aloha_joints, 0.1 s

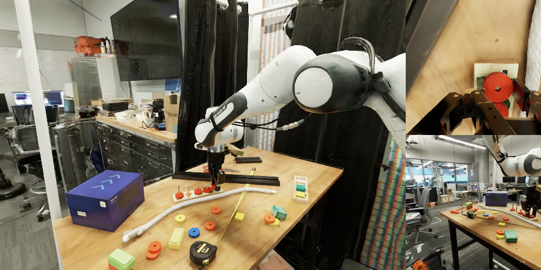R joints 0 33 -11 -95 8 127 -79, 673 -105 29, 0 0 -100, -91 42 0, 36. Camera 125 469 470, 71 -66 -25, -68 -73 -3
[0.008, 0.574, -0.196, -1.657, 0.147, 2.214, -1.384, 0.43]

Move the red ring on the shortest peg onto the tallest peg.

[0.010, 0.546, -0.201, -1.667, 0.139, 2.193, -1.382, 0.25]
